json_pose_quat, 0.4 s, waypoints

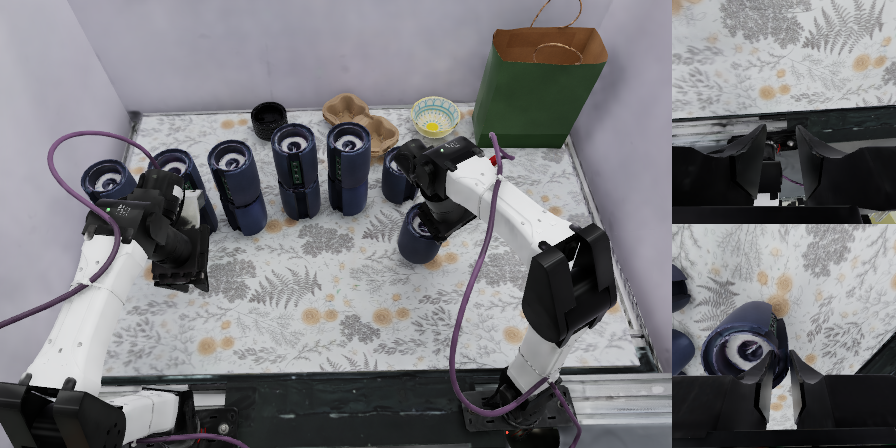R 301 -197 143, 19 -35 -92, -91 -42 -3, 16. L 208 253 187, 26 -10 -96, -6 -99 9, 34. Camera -178 11 952, 54 -1 -84, -6 -100 -3
{"right": {"position": [0.301, -0.197, 0.143], "rotation": [0.098, 0.823, -0.529, 0.181], "gripper": 0.016}, "left": {"position": [0.208, 0.253, 0.187], "rotation": [0.047, 0.990, -0.025, 0.132], "gripper": 0.034}}

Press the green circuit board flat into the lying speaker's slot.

{"right": {"position": [0.302, -0.196, 0.137], "rotation": [0.128, 0.819, -0.530, 0.177], "gripper": 0.000}}
